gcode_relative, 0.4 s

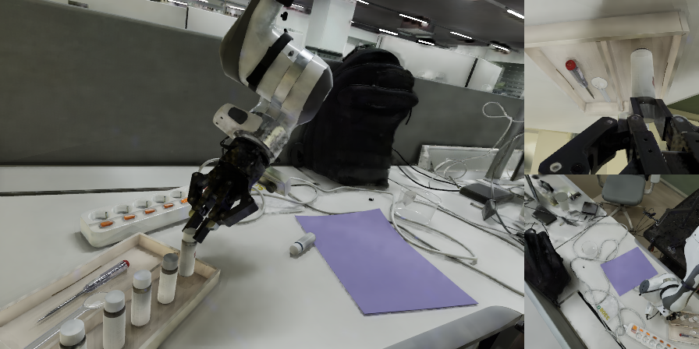R 469 185 96, -33 63 -70, -89 -46 1, 19. Camera 75 327 366, 80 -49 -36, -45 -87 18

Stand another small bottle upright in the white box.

G91 G1 X-0.7 Y0.1 Z-1.5 A0.0 B0.0 C0.0 S0.0
